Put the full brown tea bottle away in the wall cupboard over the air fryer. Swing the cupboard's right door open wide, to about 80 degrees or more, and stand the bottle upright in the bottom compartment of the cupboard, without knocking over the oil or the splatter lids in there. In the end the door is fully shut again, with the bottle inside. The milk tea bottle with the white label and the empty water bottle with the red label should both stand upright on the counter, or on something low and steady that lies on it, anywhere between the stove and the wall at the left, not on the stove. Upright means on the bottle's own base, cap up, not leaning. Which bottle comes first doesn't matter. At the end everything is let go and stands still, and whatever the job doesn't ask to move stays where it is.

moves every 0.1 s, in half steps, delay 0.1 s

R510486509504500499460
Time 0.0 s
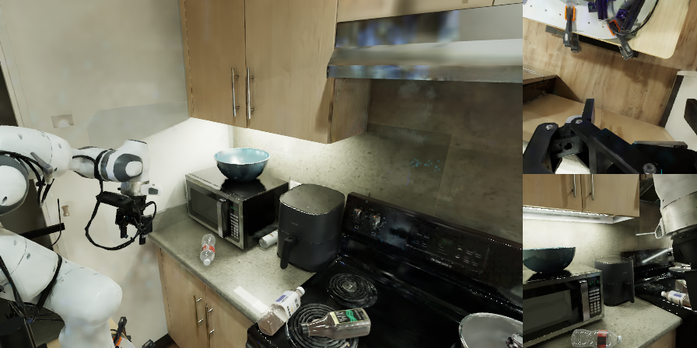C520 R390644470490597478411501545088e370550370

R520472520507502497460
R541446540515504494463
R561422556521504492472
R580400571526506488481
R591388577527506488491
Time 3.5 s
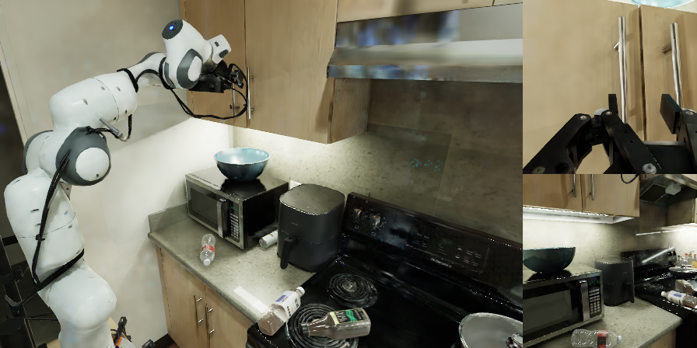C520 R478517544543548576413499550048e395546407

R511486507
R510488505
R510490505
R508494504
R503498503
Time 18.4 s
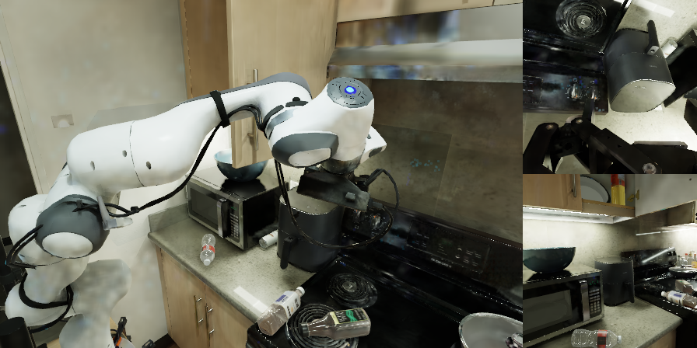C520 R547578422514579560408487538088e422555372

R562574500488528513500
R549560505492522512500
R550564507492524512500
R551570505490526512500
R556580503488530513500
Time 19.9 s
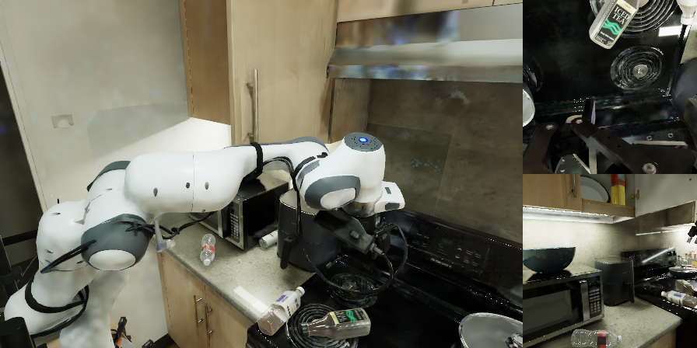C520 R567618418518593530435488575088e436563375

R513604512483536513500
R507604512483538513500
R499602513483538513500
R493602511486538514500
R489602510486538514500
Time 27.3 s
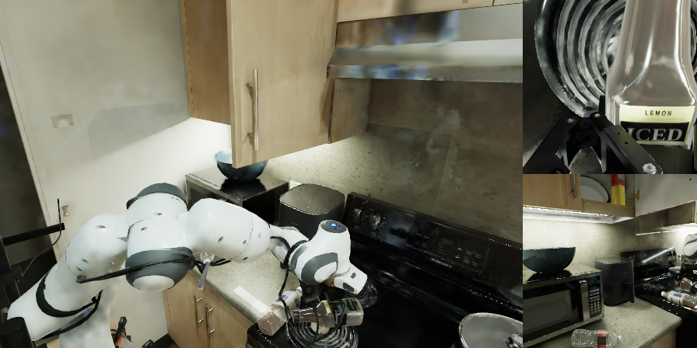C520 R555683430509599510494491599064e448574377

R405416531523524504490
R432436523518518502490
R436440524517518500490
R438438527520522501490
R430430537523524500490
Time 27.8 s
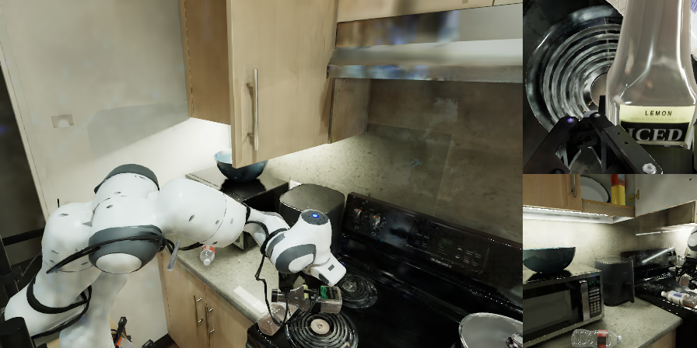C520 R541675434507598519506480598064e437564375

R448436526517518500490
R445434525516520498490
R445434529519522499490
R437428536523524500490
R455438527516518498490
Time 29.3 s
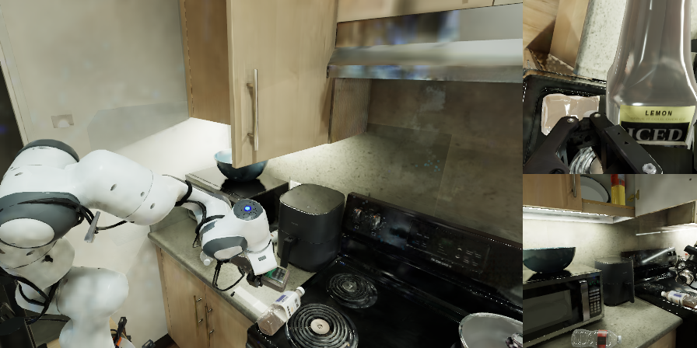C520 R503660449512590542544458579064e403550369

R417354580548534502490
R439368565540524500490
R437362566540526500490
R439352565541528502490
R457370552534522500490
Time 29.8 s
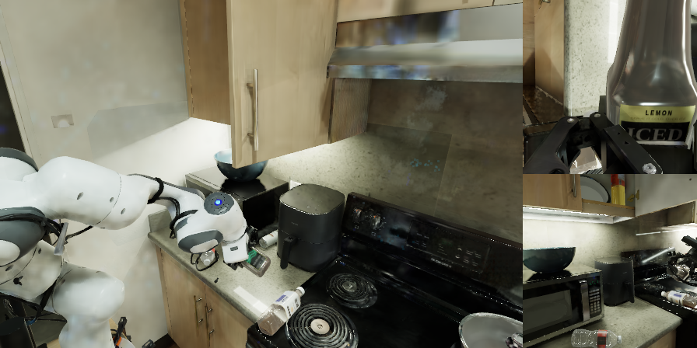C520 R487648461516582554561448560064e391552360

R449358559536524499490
R450346566537528503490
R464362554530522502490
R458350560531522503490
R463338567532524505490
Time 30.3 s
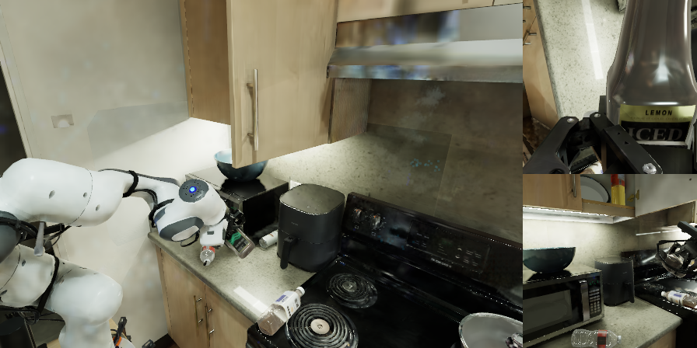C520 R477637470520577561571446545064e383554355

R477356553527520503490
R474344561527520505490
R483328568527520509490
R493344556524516506490
R493330567522516509490
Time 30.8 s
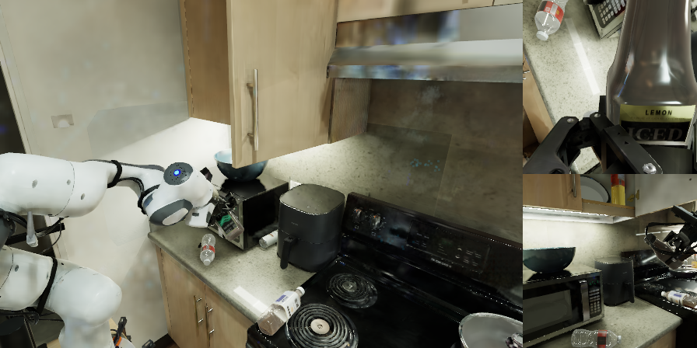C520 R470623480523572566580448529064e377555355

R498360548517510506490
R501344559519510510490
R503366548515506505490
R504346563517510511490
R504366550514506508490
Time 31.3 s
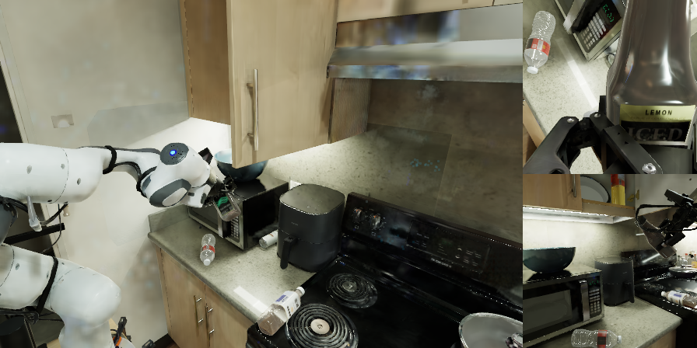C520 R469610488524569569586452518064e376553358

R507344564517508511490
R506364551515506507490
R509342565519508510490
R506362551515506507490
R511340564521508509490
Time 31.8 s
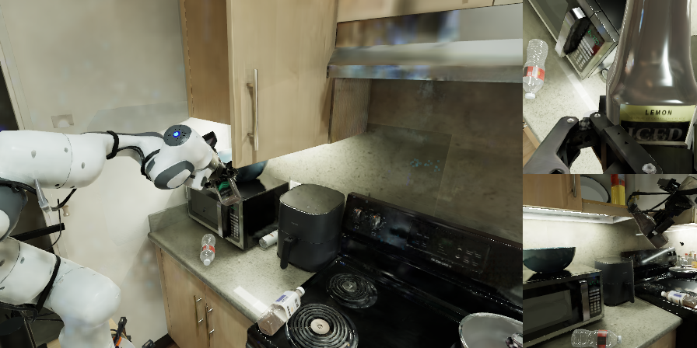C520 R470598496524567571590458509064e377551363

R508362550517506506490
R513340563522508509490
R505362549517504506490
R514340561524508508490
R509360548521506505490
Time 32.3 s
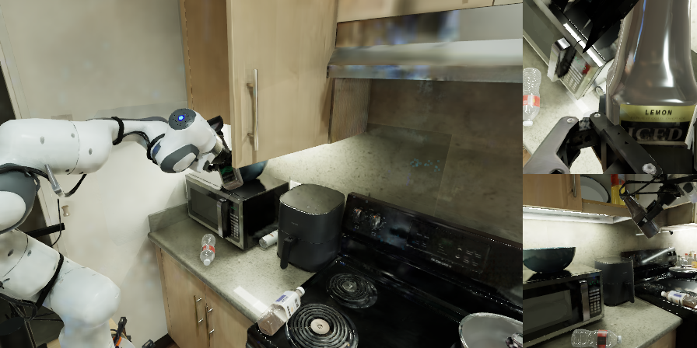C520 R474586504525563573593464500064e380548370

R517338562526510507490
R509360548521506505490
R522338560528510507490
R516358548525506504490
R526338559532510505490
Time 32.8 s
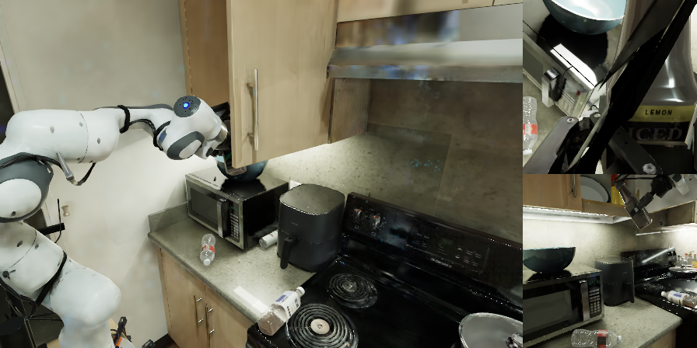C520 R478574512527559577595470490064e382546376

R517356547526508501490
R532336558535514502490
R522356547529510498490
R535336560536514499490
R523356545530508500490
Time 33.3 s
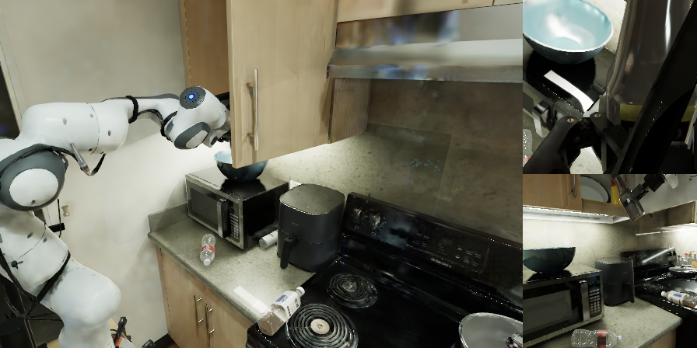C520 R485564519531551580595476479064e386545383

R538336556538514499490
R527354543531510497490
R541336553538514499490
R524354542532510499490
R538334552540514498490
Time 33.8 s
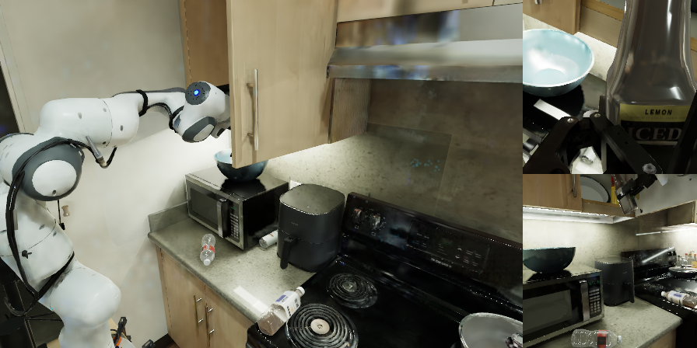C520 R493553525537542583593482467064e390544391

R524352540533510496490
R538332550540514498490
R524352540533510498490
R534338545540514498490
R520358535533508496490
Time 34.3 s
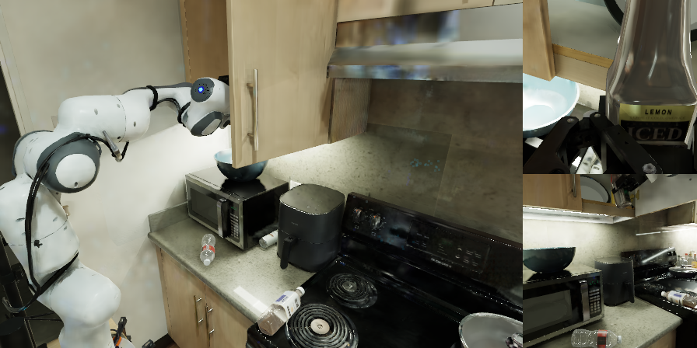C520 R502543532545532583589489456064e394545399

R530344540537512497490
R516360530530506495490
R516356530530508495490
R515358529530508495490
R506366521526504495490
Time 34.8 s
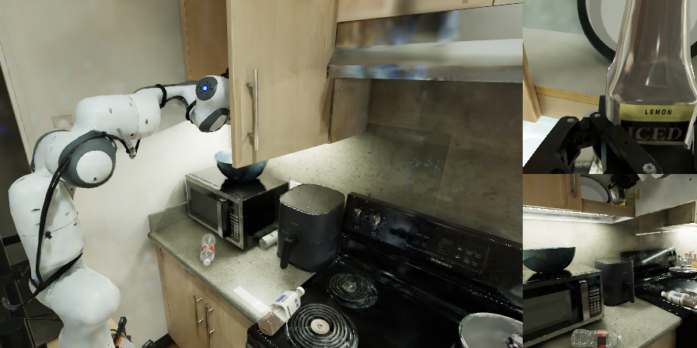C520 R509535538551524583585497448064e399546407

R497378514521502492490
R488390507516498492490
R483394500516498492490
R478396498514498493490
R477396496514498493490
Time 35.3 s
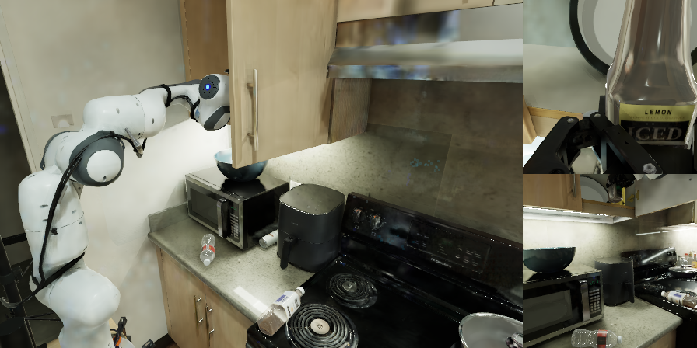C520 R512532540553520582584500446064e401547411

R477406496512498491490
R483430495508498493490
R490460495505498496490
R496488495
R499506498
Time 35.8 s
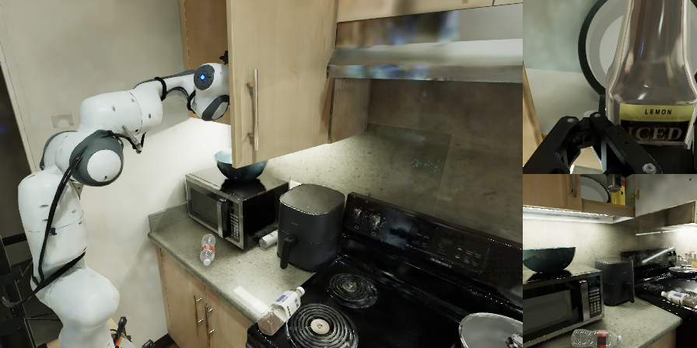C520 R509518540553513584584500446064e401547411

R499512498
R498512501
R498512501
R498510501
R497506499
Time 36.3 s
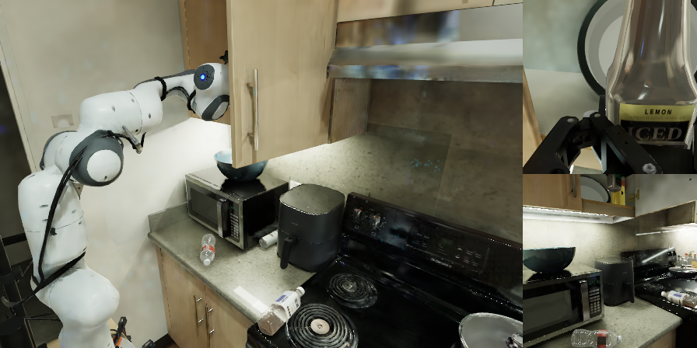C520 R509519540553513584584500446064e401547411

R497504499
hold
hold
R496498500
R496498500
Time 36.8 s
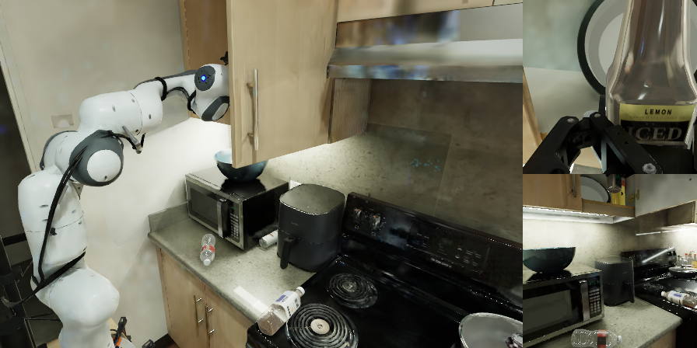C520 R509520540553513584584500446064e401547411

R496498500
R497498499
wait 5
R509502514
R519504529
R535506553
R552506577
R555502578
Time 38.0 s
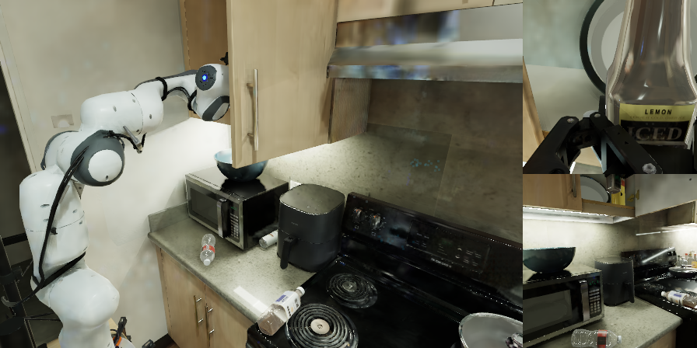C520 R509521542552515584585500448064e402548413

R564498587
R570496591
R570492585
R572496584504504499490
R568500579504504499490
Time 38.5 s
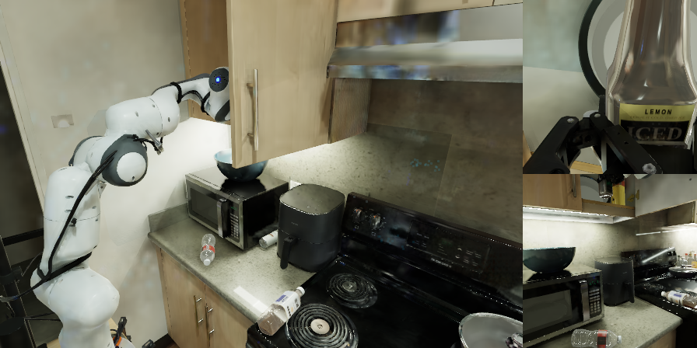C520 R517523555551515585586499448064e410554425

R561500573504504499490
R549498557504504499490
R540502545506504498490
R532506535506504498490
R528510530504504499490e522544547
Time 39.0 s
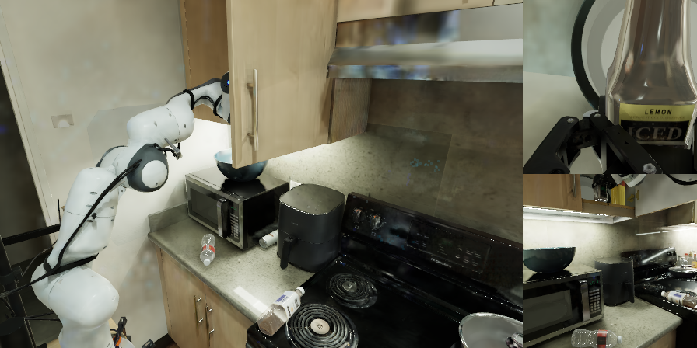C520 R523526565551515585586499448064e417563436

R526512524e516540543
R518506521
R508506522
R501508521
R500512517
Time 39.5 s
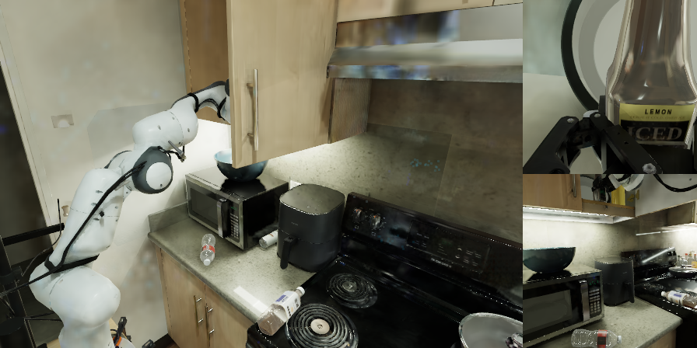C520 R527529566552515584585501447064e419566440

R503510514
R503512514
R502514512
R502514512501502497524
R504514511501504497524
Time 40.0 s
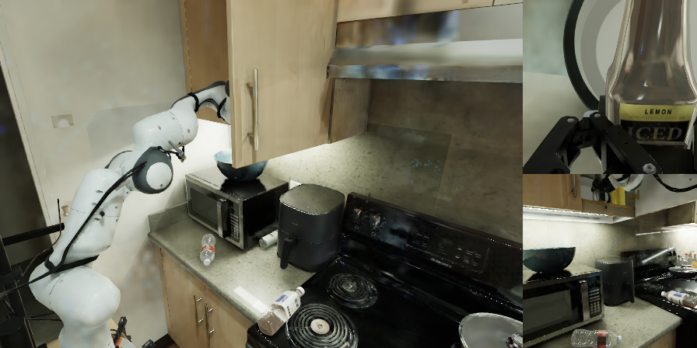C520 R526529567552515584585500448064e419566440

R504514511501504497524
R504516511501504497518
R507520512502502499509
R507522512
R508522510
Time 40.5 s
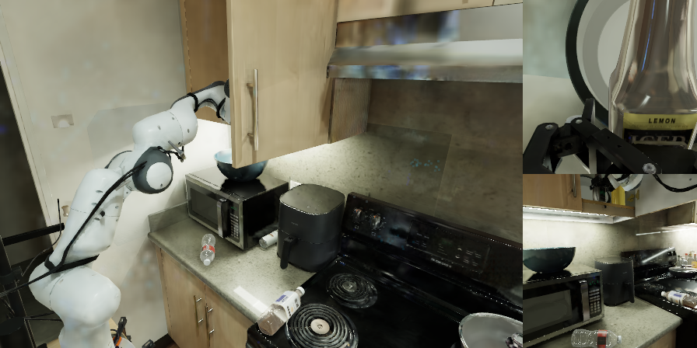C520 R526528568552513584585500448088e419566440

R507516506
R503506501
hold
R499494496
R497494497
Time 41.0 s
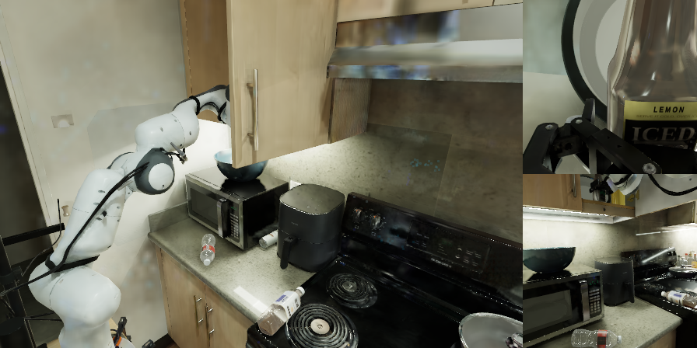C520 R527531569553513584585500447088e419568442

R497494499
R497496499
R497496499
hold
hold
hold
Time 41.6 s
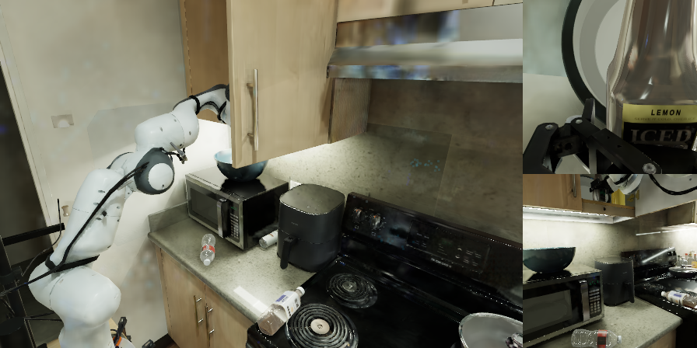C520 R527530568553513584585500447088e419567441

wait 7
R487500483
R477498468
R462496444
R448492423
R444494418
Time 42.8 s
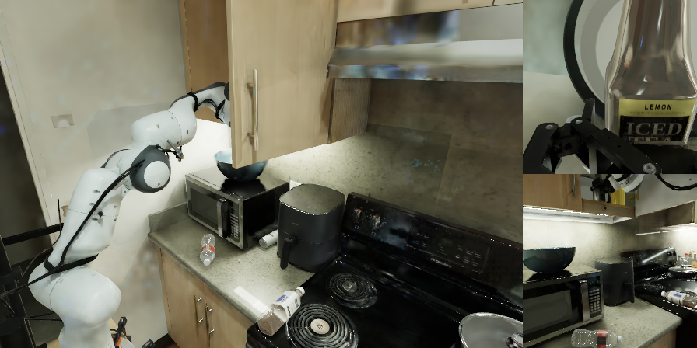C520 R526529565552513584585500447088e417564438

R436496413500500500460
R432498410499500498460
R431498406499500498460
R444504423499500498460
R444500423501500497460
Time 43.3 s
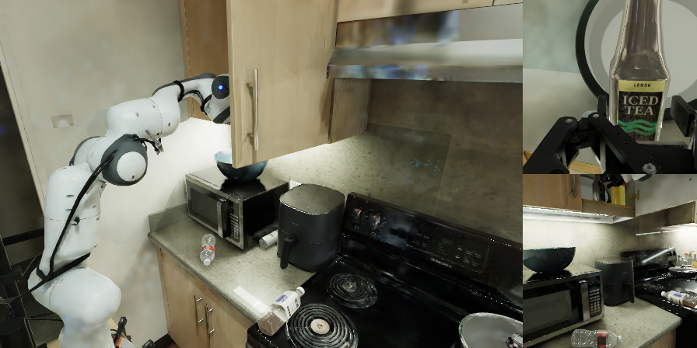C520 R516525552551512585586500449062e408553424

R445494420503500497460
R441488415503500497460
R452490428503500497461
R449486427503500497470
R447484426504498494479
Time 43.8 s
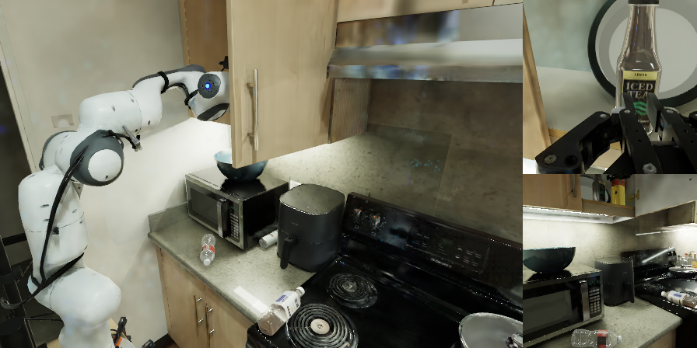C520 R507521541548510587588499452016e400547410

R443482421504498494489
R453486432504498494500
R452484428505498496500
R451482426505498496500
R449480421505498496500
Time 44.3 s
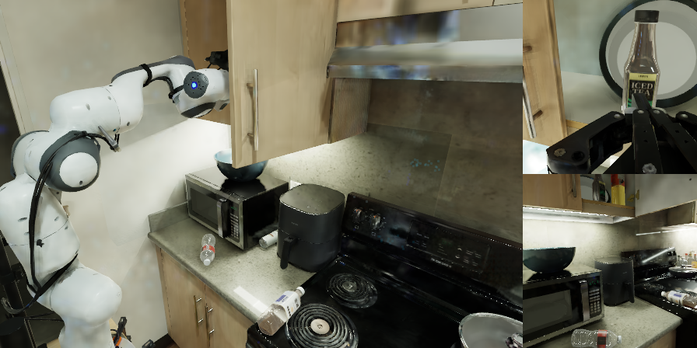C520 R498516530545506589589498455000e393545398

R460486432
R457484431503498497500
R452484428503496497500
R446480424502494495500
R455484438503494497500
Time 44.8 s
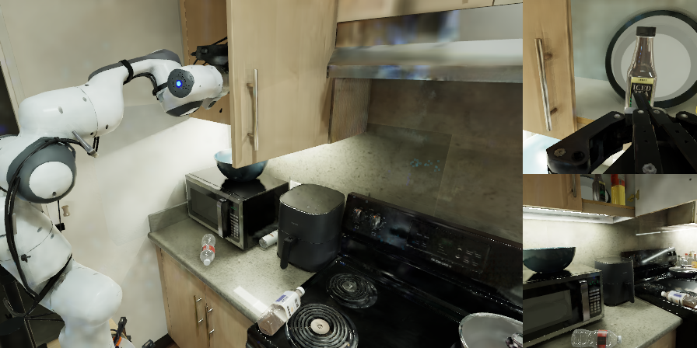C520 R489511518543502590590497457000e387545386

R452482435503494497500
R452482433503494497500
R448480428502494495500
R456486439500496496500
R455484436500496496500
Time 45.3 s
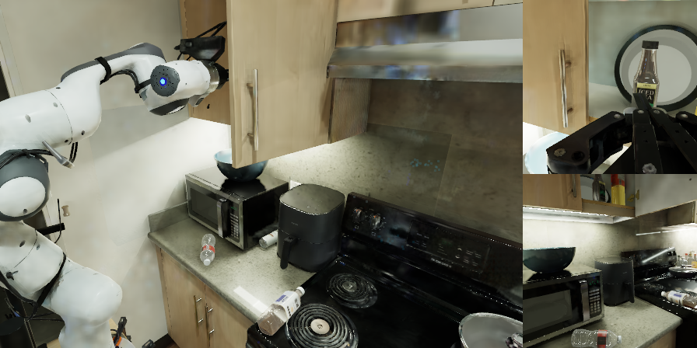C520 R480505507538498592592496462000e382547374

R455484431500496496500
R455480425500496496500
R466486436
R467488429497498499500
R468488426498498501500
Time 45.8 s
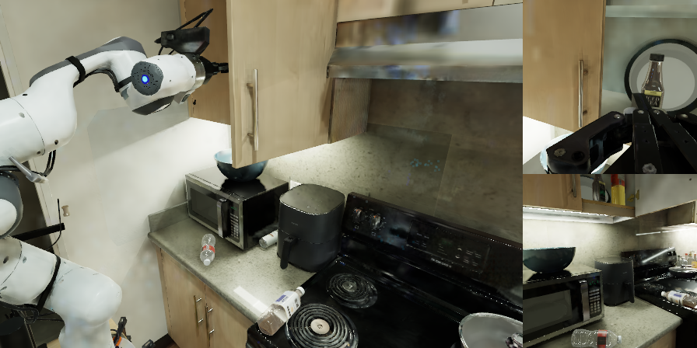C520 R470500496533494594594494466000e376551363

R466486419499498503500
R475490433e451524471
R479492427496500506500e448526475
R483494421495500508500
R484490412493500509500
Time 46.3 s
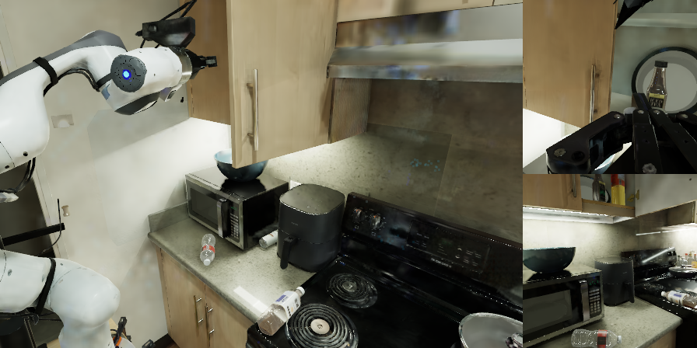C520 R463496483528493596596493471000e369556356

R493494428495502508500
R499498422494500513500
R505502417491500516500
R512502406488500519500
R516498422491502516500
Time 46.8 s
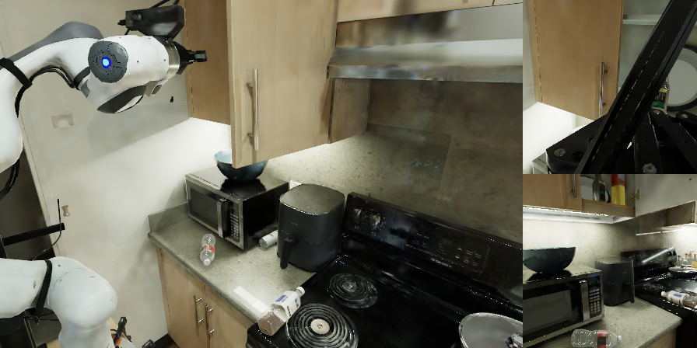C520 R458494470524496597597496476000e362561351

R523496417490504519500
R531498416487504522500
R538500407484504525500
R538498424487506522500
R546498423485506523500
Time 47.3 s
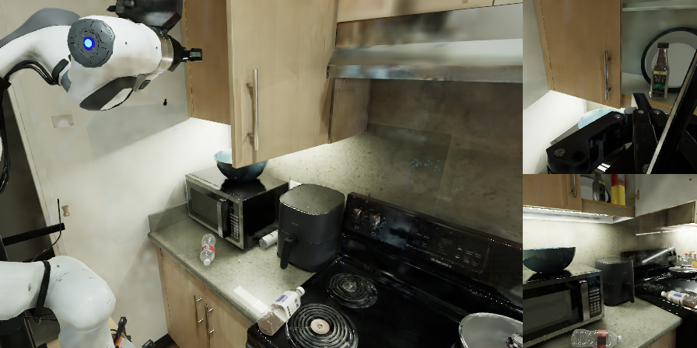C520 R457494454520503598598503480000e360564349

R552502421482506526500
R561506411479504529500
R561502428482506526500
R570500429484508525500
R575502432483508528500
